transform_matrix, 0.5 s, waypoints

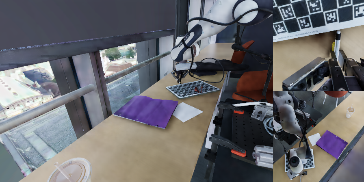R 679 -393 15, 9 -16 -98, 77 64 -3, 8. Camera 325 586 414, 58 -70 -42, -80 -60 -9
matrix: -0.633 0.768 0.094 0.679 0.753 0.640 -0.155 -0.393 -0.179 -0.028 -0.983 0.015; gripper: 0.008

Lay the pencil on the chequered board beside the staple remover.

matrix: -0.632 0.768 0.101 0.679 0.753 0.640 -0.151 -0.393 -0.181 -0.020 -0.983 0.075; gripper: 0.000
